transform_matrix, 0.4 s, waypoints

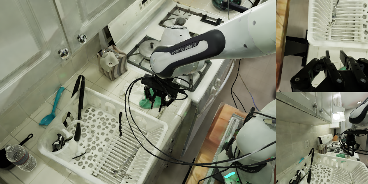R 374 11 152, -4 37 -93, 99 14 1, 28. Camera 181 467 929, 31 -50 -81, -85 -52 0
matrix: -0.131 0.990 -0.045 0.374 0.920 0.138 0.368 0.011 0.371 0.007 -0.929 0.152; gripper: 0.028

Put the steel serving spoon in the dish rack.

matrix: 0.051 0.999 0.000 0.371 0.999 -0.051 0.003 -0.116 0.003 0.000 -1.000 0.059
